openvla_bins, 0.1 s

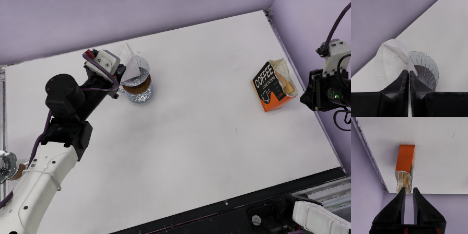R 360 -56 615, -17 -29 94, -96 28 -8, 13. L -145 -136 617, 49 -77 41, 85 53 -1, 0. Camera 781, 0 -32 -95

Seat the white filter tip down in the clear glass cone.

128 128 128 128 128 128 39 130 128 130 125 123 131 0
